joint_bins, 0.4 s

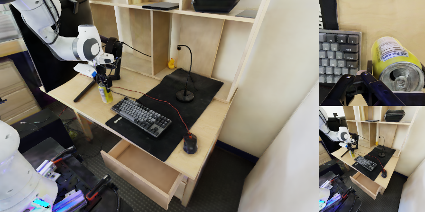R joints 19 20 6 -123 -5 144 27, 524 237 118, 3 0 -100, 0 100 0, 65. Camera 67 -469 631, 64 44 -63, 57 -82 1

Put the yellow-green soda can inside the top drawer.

128 128 128 128 128 128 128 186
